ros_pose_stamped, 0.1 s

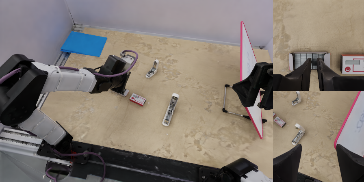R 175 -229 359, 85 30 -43, 34 -94 0, 62. L 317 148 43, 65 -19 -73, -29 -96 -2, 11. Camera -123 1 711, 54 10 -84, 18 -98 0
right_pose: {position: {x: 0.1752, y: -0.2293, z: 0.3589}, orientation: {x: -0.833, y: -0.145, z: -0.526, w: 0.091}}
right_gripper: {position: 0.0617}
left_pose: {position: {x: 0.3168, y: 0.1476, z: 0.0434}, orientation: {x: 0.920, y: -0.141, z: 0.362, w: 0.045}}
left_gripper: {position: 0.0109}

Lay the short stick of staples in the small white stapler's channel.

right_pose: {position: {x: 0.1753, y: -0.2293, z: 0.3589}, orientation: {x: -0.833, y: -0.144, z: -0.527, w: 0.091}}
right_gripper: {position: 0.0624}
left_pose: {position: {x: 0.3430, y: 0.1233, z: 0.0705}, orientation: {x: 0.910, y: -0.177, z: 0.370, w: 0.067}}
left_gripper: {position: 0.0045}
